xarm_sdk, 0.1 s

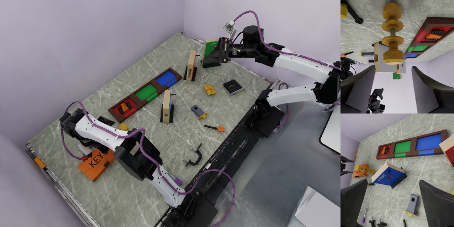R 302 -208 268, 89 36 -27, 12 -78 -62, 90. L 406 270 140, 5 -45 -89, 100 0 5, 63. Camera -47 446 939, 36 -41 -84, -75 -67 0
right.set_servo_cartesian([302.4, -208.0, 267.7, -113.9, -47.6, -50.2])
right.set_gripper_position(850)
left.set_servo_cartesian([406.2, 270.0, 140.1, 176.6, 27.0, 88.6])
left.set_gripper_position(596)

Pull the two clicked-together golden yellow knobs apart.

right.set_servo_cartesian([302.4, -208.0, 267.8, -113.8, -47.6, -50.3])
left.set_servo_cartesian([408.7, 271.3, 140.7, 179.7, 29.6, 92.5])
left.set_gripper_position(593)
